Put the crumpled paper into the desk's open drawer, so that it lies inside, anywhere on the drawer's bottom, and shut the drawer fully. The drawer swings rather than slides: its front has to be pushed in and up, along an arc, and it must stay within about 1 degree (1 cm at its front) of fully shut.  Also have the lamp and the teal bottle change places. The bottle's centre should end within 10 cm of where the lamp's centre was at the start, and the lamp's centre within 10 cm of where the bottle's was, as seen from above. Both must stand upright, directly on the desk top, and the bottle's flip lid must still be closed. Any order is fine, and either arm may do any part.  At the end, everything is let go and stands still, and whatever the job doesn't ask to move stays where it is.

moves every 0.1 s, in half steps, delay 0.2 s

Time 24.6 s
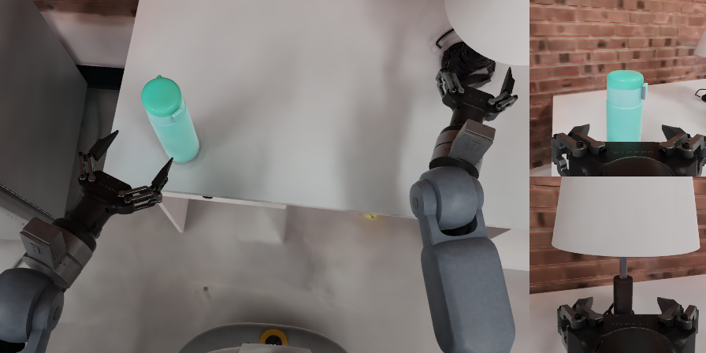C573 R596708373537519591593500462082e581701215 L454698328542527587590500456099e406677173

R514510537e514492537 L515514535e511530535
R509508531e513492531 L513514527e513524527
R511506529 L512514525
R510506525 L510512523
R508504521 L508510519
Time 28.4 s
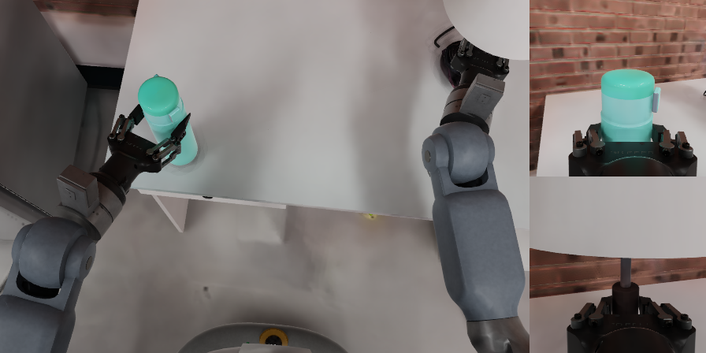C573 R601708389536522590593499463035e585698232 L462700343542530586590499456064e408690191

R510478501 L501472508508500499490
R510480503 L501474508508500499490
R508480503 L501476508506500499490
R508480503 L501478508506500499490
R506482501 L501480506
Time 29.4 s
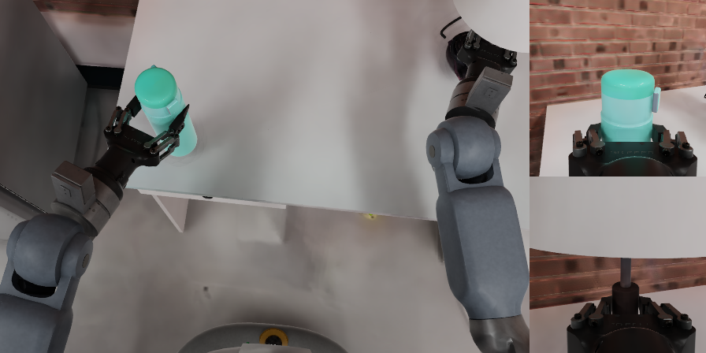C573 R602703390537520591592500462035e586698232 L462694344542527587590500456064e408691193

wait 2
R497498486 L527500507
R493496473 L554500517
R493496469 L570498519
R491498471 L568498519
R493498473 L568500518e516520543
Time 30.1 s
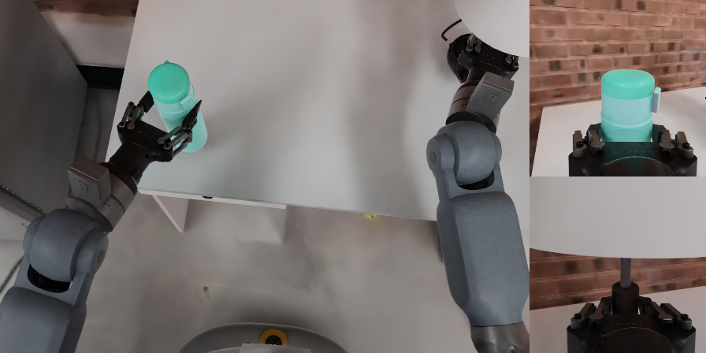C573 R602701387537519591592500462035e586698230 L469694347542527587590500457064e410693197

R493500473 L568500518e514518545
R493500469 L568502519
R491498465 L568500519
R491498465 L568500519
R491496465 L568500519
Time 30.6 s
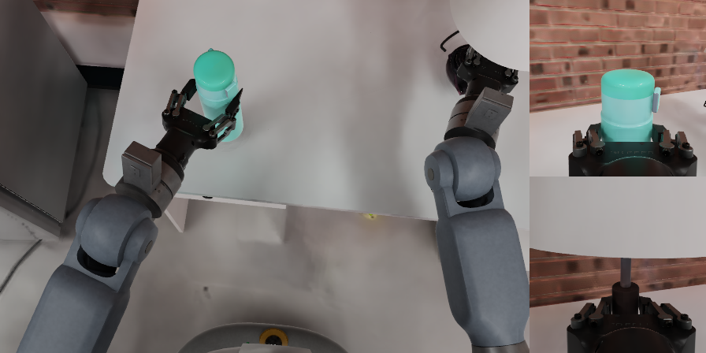C573 R600700380538519591592500462035e586699223 L485693352542526587590500457064e416699207

R490498463 L568502519e523514550
R490498463 L568502519e517510553
R491498465 L568502519
R493496465 L570502517
R492498463 L570502517500504500490
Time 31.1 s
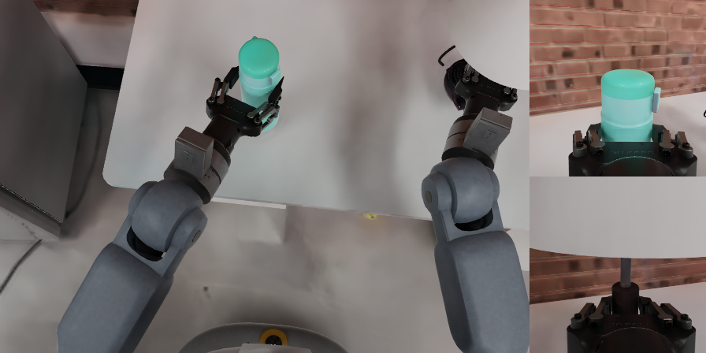C573 R598698371537519591592500462035e587699215 L502693357542526587590500457064e424703219

R492498463 L568504518e512500559
R491498465 L566504520500504502490e504496564
R491498465 L570502519500506502490
R490498463 L570502519498506500490
R490498463 L568504518498508500490e514492559
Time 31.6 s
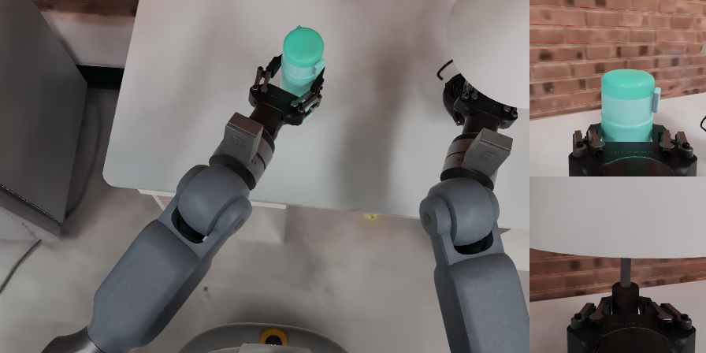C573 R596696363537519591592500462035e587699208 L519693362544526586589500454064e430704231

R492496463 L566502518500508500490e500488566
R492496463 L566502520502508502490
R493498465 L570504517500510502490
R493498465 L570504515500512502490e510482561
R493498465 L568504518500514500490e501476568
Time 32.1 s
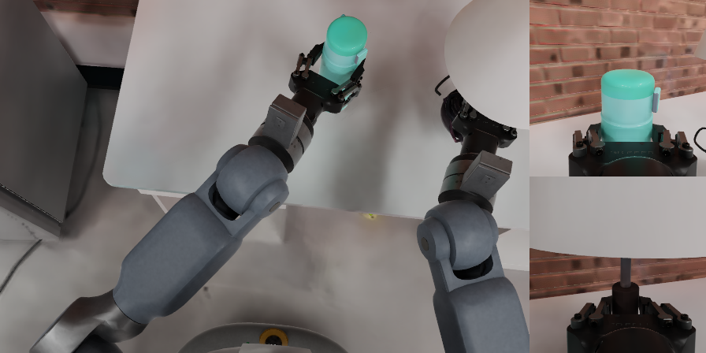C573 R594694354537519591592500462035e587697200 L536693366550526583586500448064e435702245

R493496465 L566504520500514502490
R493496467 L566506518500514502490
R495496464 L570504515500516500490
R495498468 L568504516500516500490e505466570
R493498473 L568504518500516502490e501458576
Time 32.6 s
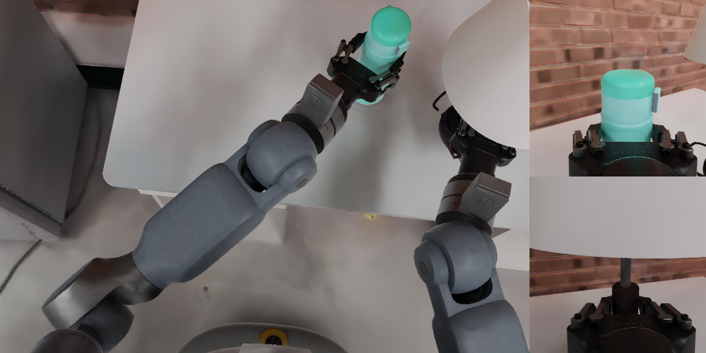C573 R592693346537519591592500462035e588696192 L553693370560526576579500438064e439698259

R496498478 L564504520500518504490
R496498480 L566506518500518502490
R498498480 L568506516500518500490
R496500480 L568506516500518502490e524456558
R498500484 L566506520500518502490e526450560
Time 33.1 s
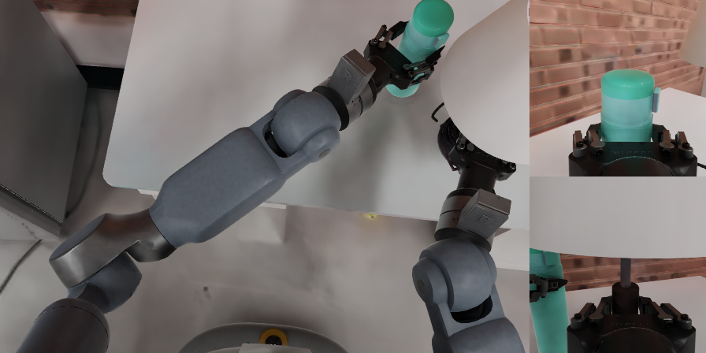C573 R590691340537519591593500462035e588694187 L572693374572526564566500425064e443688275

R499502488 L566506522502518502490
R499502494 L562514516500516502490
R502504496 L550520513498514502490
R502504498 L535514513498510502490e523466530
R500504498 L523520512e514472525
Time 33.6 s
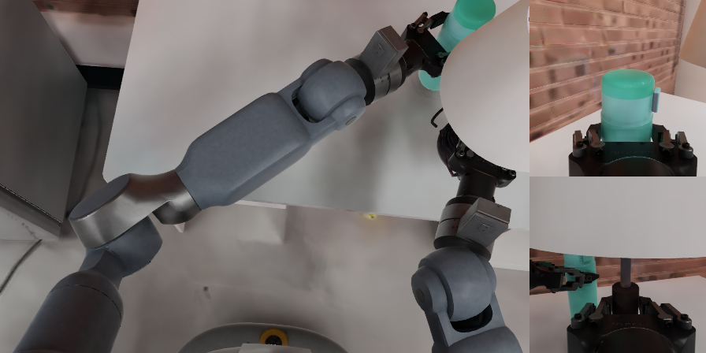C573 R590691338537519591592500462035e588693184 L587695377581526553555500416064e451680285

R500504498 L517524506502504502490
R500504498 L514526501
R500504498 L508518501500504500490
L508512499e501486512
L504514502e499486512
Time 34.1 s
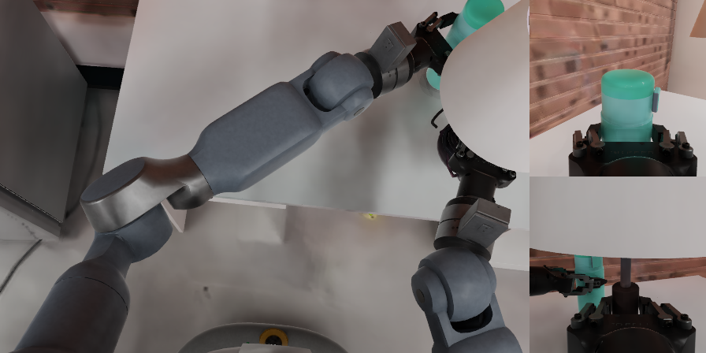C573 R590691338537519591592500462035e588693184 L591699379583526549551500414064e455676289

L502514500
L500514500
L502512500
L504516498
L506512495e499488510
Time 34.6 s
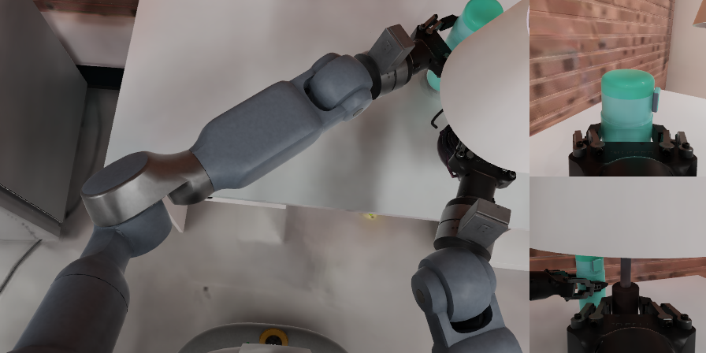C573 R590691338537520591592500462035e588693184 L592702379583526549550500414064e455674290

L503508494e497488510
L500504498
L498504500
L500504500
L500504498
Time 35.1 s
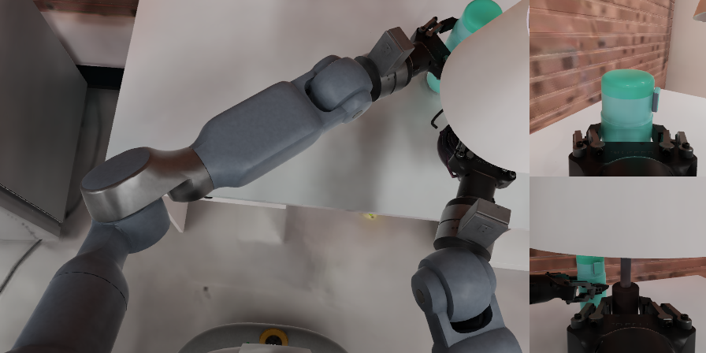C573 R590691338537520591592500462035e588693184 L592703379584526548550500413064e455672291

L500504498
L500504500
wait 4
L500502500500500502537
L500502500500500502537
L500502500500500500533
L500498500500500500515
hold
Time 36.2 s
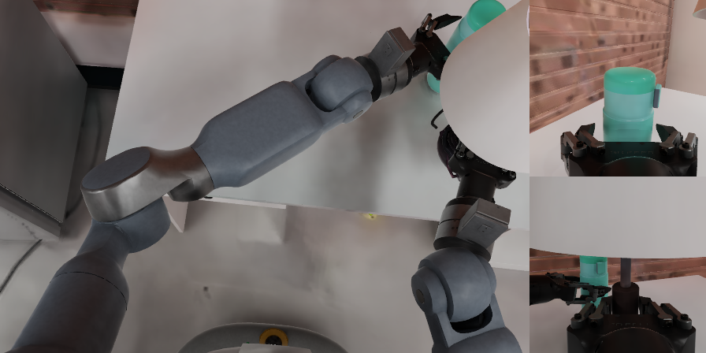C573 R590691338537520591592500462035e588693184 L592703379583526548550501413092e455672292

hold
hold
hold
L474494484
L449490471
L440492462
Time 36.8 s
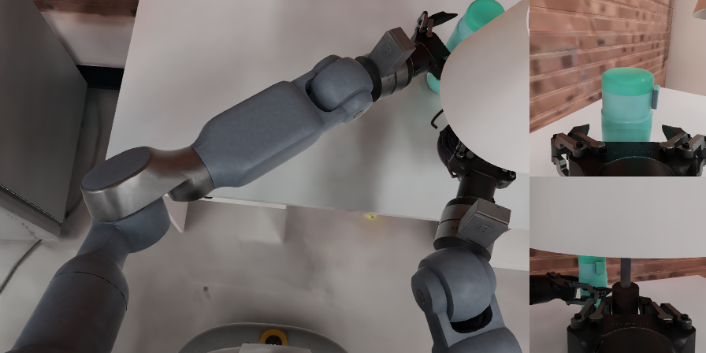C573 R590691338537520591592500462035e588693184 L592703379583527548550501413100e453673291

L448490457
L446488457
L444492459
L444494461498500498500
L440496462498498498500
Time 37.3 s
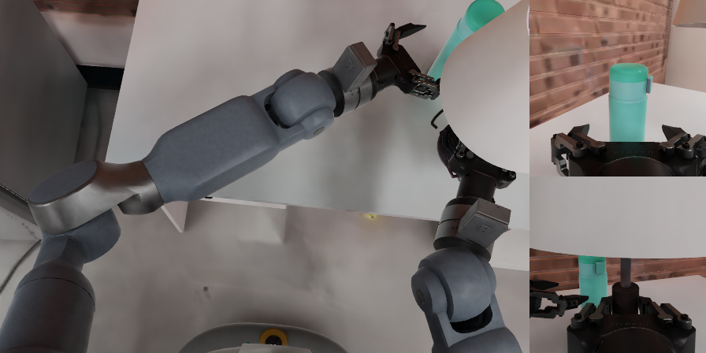C573 R590691338537520591592500462035e588693184 L576701371583527549550501414100e435676287

L438500466
L440502466500498498500
L439506468
L439508470500498498500
R478502506500494500490 L437508472500496500500e447510455
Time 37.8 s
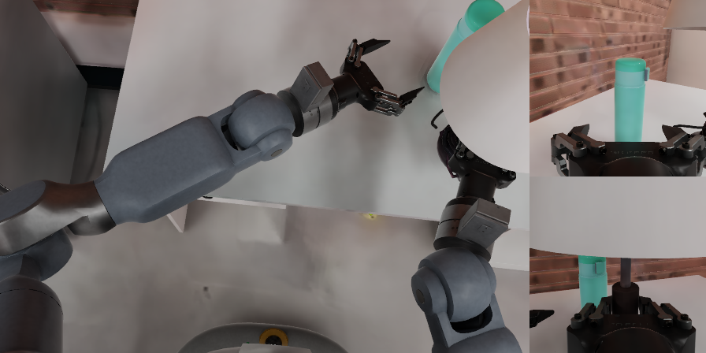C573 R590691338537520591592500462035e588693184 L560702363582527551552501415100e419677280

R457504510500488500490 L437508470e449510451
R449502513500486500490 L439510470498496498500
R443500518502486500490 L437508472
R432502521502484500490 L437508470500496500500
R429504519500482500490 L437508474
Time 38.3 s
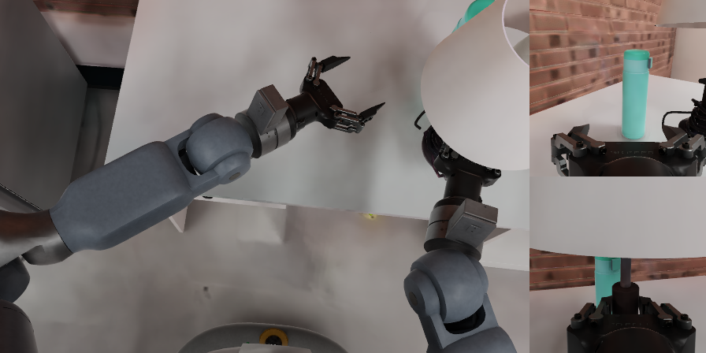C573 R581692340530520593595500470035e588693186 L542704356580526553555500417100e404678269

R431502519500482500490 L439508472500496498500
R432502521502482500490 L433508474e453492448
R431504519502482500490 L435510474498496500500e457490448
R431504519500482500490 L434506478
R429502519500482500490e490512523 L434504478500498500500
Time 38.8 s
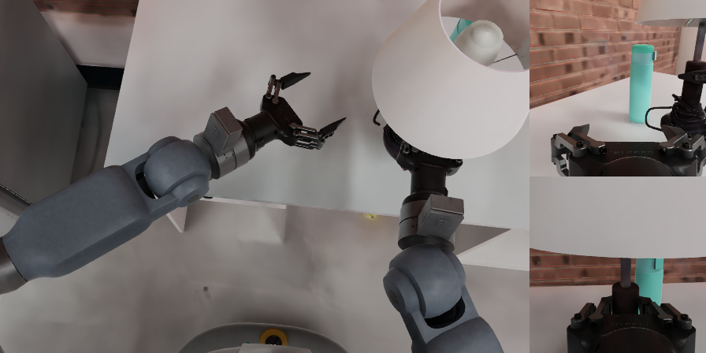C573 R564694344516520597599500484035e589694190 L527706351578526556558501419100e392674259

R431502519502484500490e488512523 L434506480500496500500
R431506517500484500490 L436506480
R429506517500482500490 L432504481498496498500
R429502515502484500490 L432504484e466472455
R429504513500484502490 L434504484e467472455
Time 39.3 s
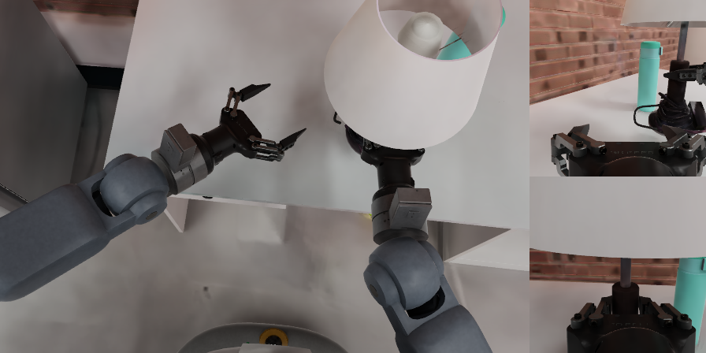C573 R545695348499520598600499501035e588696196 L508707347576526559561501421100e380666248

R425504511500482502490 L430502487500496500500
R431502511500484502490 L429502489
R431504509500486500490 L434502486
R430502507502486500490 L433502490500498500500
R426504505502484502490 L431502495500496500500
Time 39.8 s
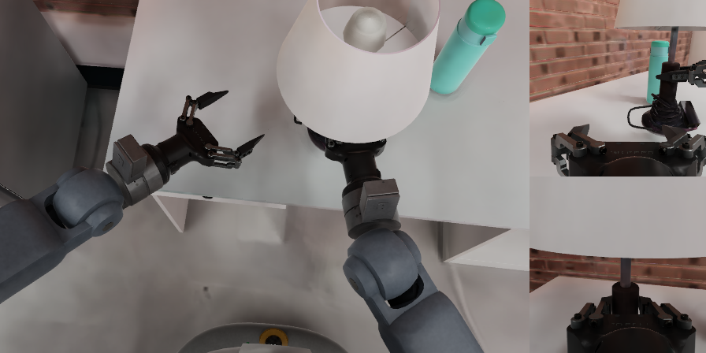C573 R529697350487520597599500513035e587698202 L492707344575526560562500422100e373658240

R428504505500484502490 L431504495
R430502503500486502490 L429502495498496502500
R430502501500486500490 L427502497
R428504499500486502490 L429500497e486460475
R428502499500486502490 L428500499500496500500e488462475
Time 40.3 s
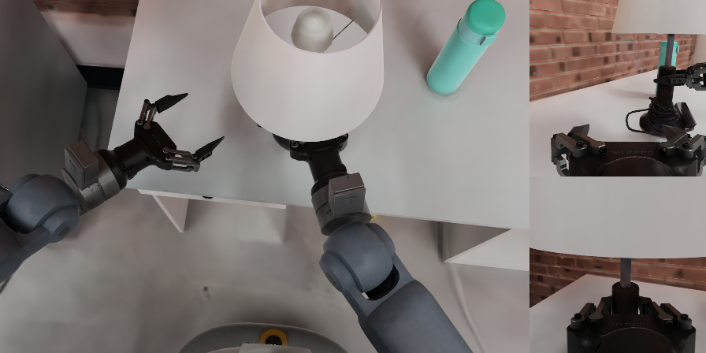C573 R512698350475520595597499526035e584700208 L475706342574526562564500423100e367646234

R427502497502486502490 L425502497
R427502495502486500490 L429502495
R427504493500488502490 L428500499498496502500
R427502493500488502490 L428500499
R427502491500488502490 L429500497
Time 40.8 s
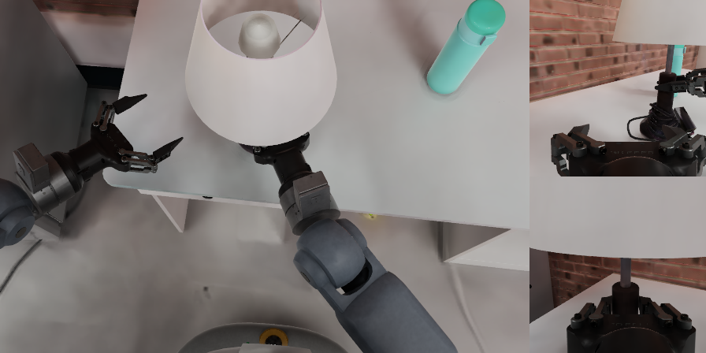C573 R494700349464520591593499537035e580701213 L458705342573526564566500425100e363635230

R429502491500488500490e492502537 L426502499500496502500
R427502491500486500490e494500541 L426502499
R427502491500486502490 L427504495498496500500
R429504491500488502490 L425504495
R429504491500488502490 L425504495
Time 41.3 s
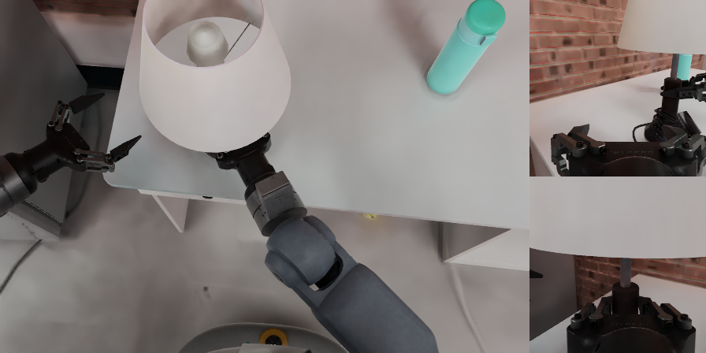C573 R477701347454520587588499547035e576702221 L441703341571526565568500426100e362624229

R433504492500490502490e488498539 L425504497498496502500
R439506494500490502490e492496541 L423502497
R451508495500492502490 L425502495500496502500
R466512497500494502490 L425502497
R480506498 L451506497
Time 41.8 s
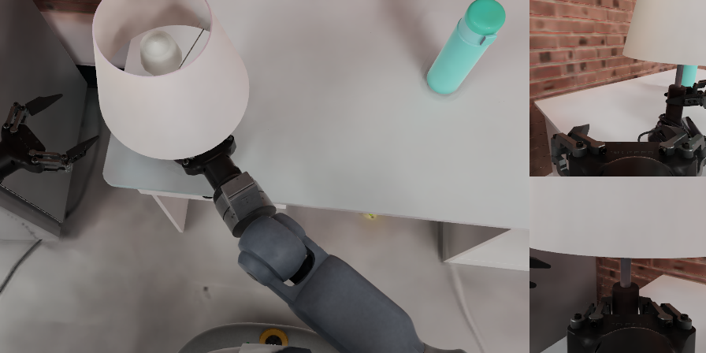C573 R462704344447520582584499555035e573703228 L424702340570526567569500428100e362618229

R488506499e510494523 L458504498
R488506501e515492527 L462502498498498500500
R490510501502496502490 L458502498
R492508501 L468502497
R494508501 L472504497
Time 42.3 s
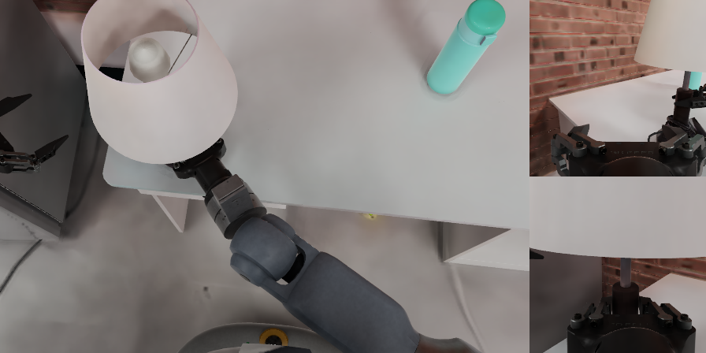C573 R458707344445520581583499556035e573702231 L412702340569526568570500429100e362615229

R494508501 L476504498
R494506501e508494517 L480504498500498500500
R494506499e510494521 L484502498
R496504500 L487504495
R496504502 L486502497
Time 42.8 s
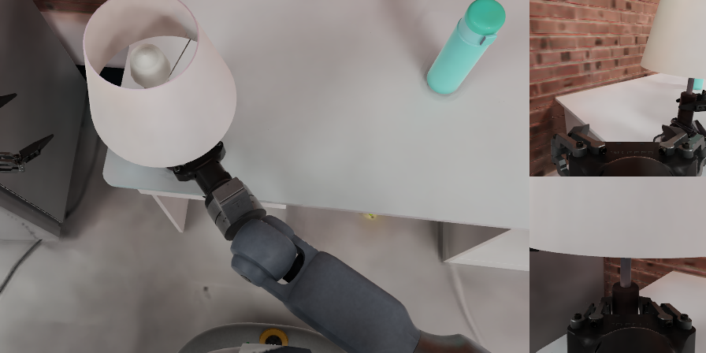C573 R457710343444520581582500557035e574701233 L407701340568526568571500429100e362615229

R496504502 L484502498
R496502500 L486502499
R496502500e505496514 L492504499
R496502500e505496514 L496502498
hold
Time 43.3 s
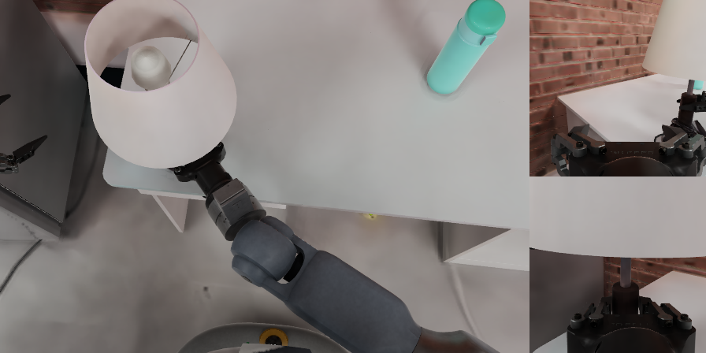C573 R457711344444519581582500557035e575701234 L405701340568526568571500429100e362615229

hold
L498502498
hold
hold
hold
hold
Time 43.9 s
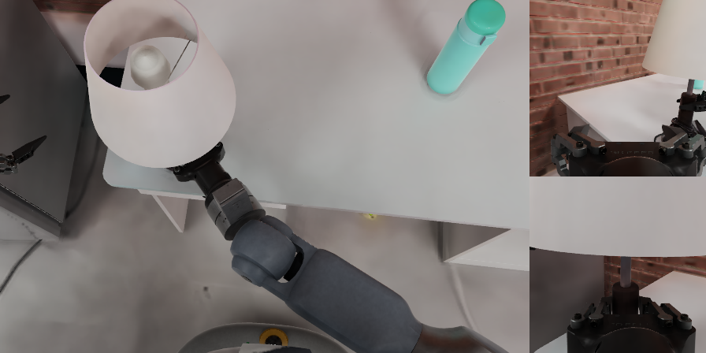C573 R457712344444519581582500557035e576700235 L404702340568526568571500429100e362615229

R498500498498500500540
R498500498498500500540
R500502498500500498538
R504510500498500498520
R504508500498500498506
R502506500
hold
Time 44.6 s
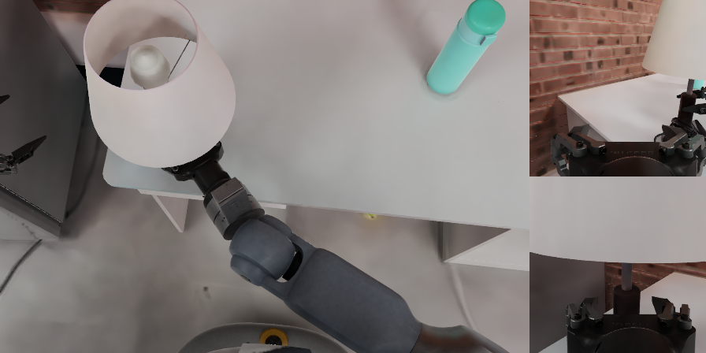C573 R456711344444519580582500557075e576700236 L404702340568526568571500429100e362615229

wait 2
R514498481500498500500
R527496463500496500500
R533494447500494500500
R530490441500492502500
R530488437500490502500
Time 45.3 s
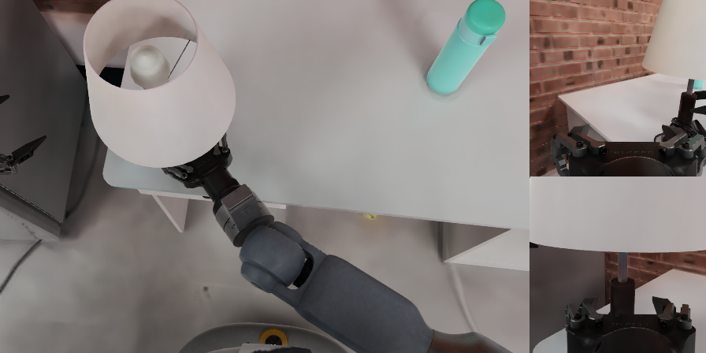C573 R461711340443520580581499558076e581699233 L404702340568526568571500429100e362615229

R532488439500490500500
R534488438500488502500
R528490441500490502500
R518494460500494500500
R511490467500494502500
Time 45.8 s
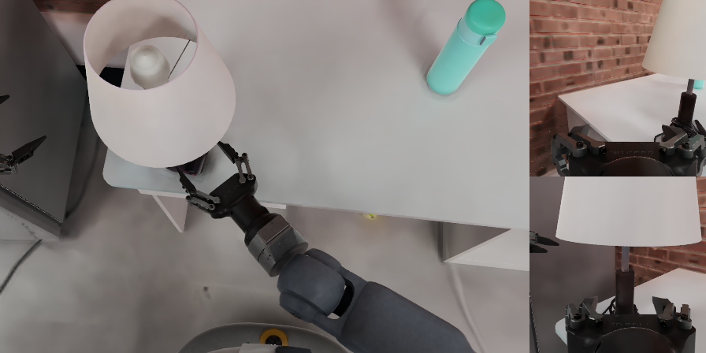C573 R470710326437520575576499564076e596694225 L404702340568526568571500429100e362615229

R515492468500492502500
R515496470500494500500
R512494477500496500500e518488480
R506492481
R507494485500496502500
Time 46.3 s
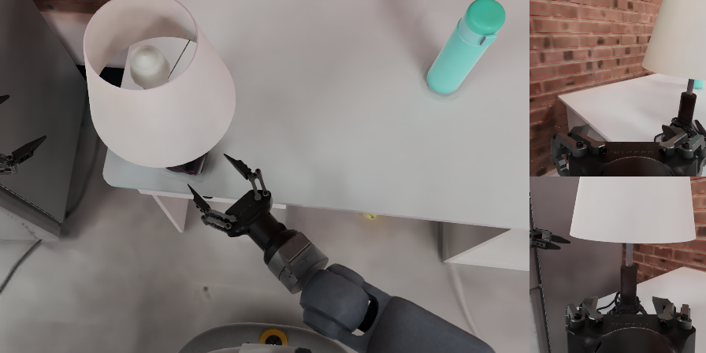C573 R475709318433520572573499568076e604689220 L404702340568526568571500429100e362615229

R507494485
R509498487
R507496485500496502500
R507496487
R503496492
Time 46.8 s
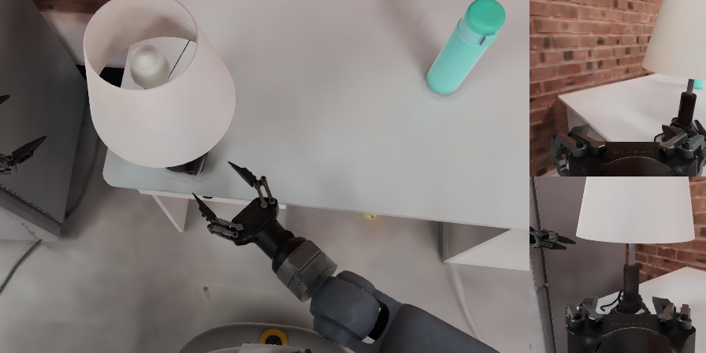C573 R477708315431519570571500570076e607687218 L404702340568526568571500429100e362615229

R497496494
R498496498
hold
hold
hold
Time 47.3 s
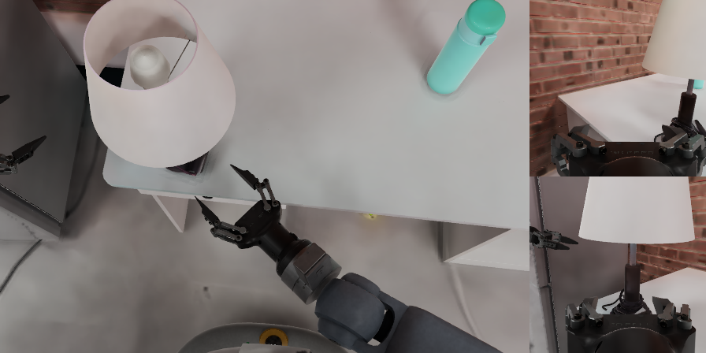C573 R478708314431519569571500571076e609686217 L404702340568526568571500429100e362615229

hold
hold
hold
hold
hold
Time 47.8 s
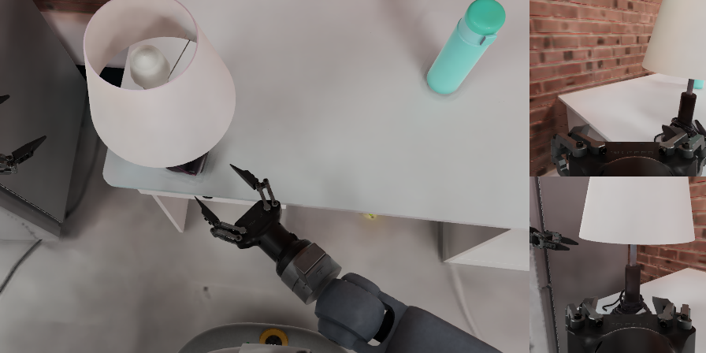C573 R478708314431519569571500571076e609686217 L404702340568526568571500429100e362615229

hold
hold
hold
hold
hold
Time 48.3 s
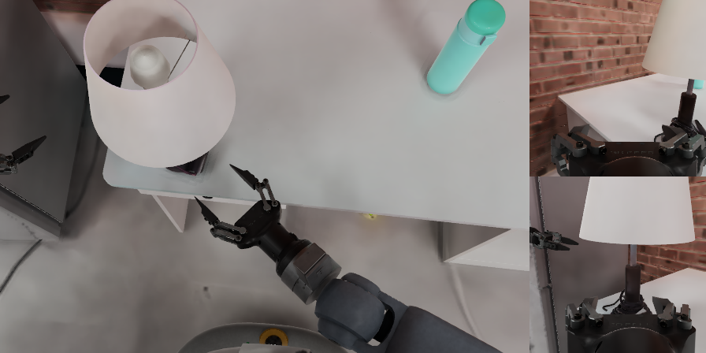C573 R478708314431519569571500571076e609686217 L404702340568526568571500429100e362615229

done
